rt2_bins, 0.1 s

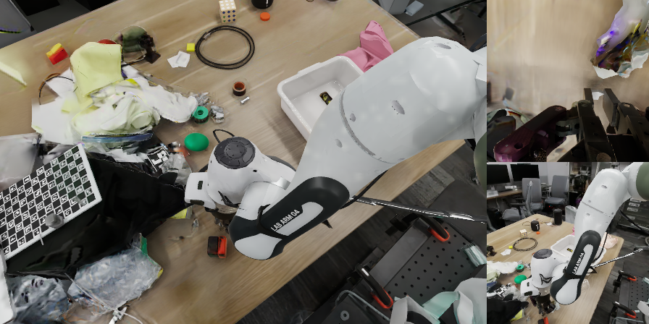R 521 315 22, 0 17 -99, -100 -2 -1, 13. Camera 310 406 826, 35 -28 -89, -62 -78 0

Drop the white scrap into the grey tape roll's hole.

0 128 121 144 127 129 115 255
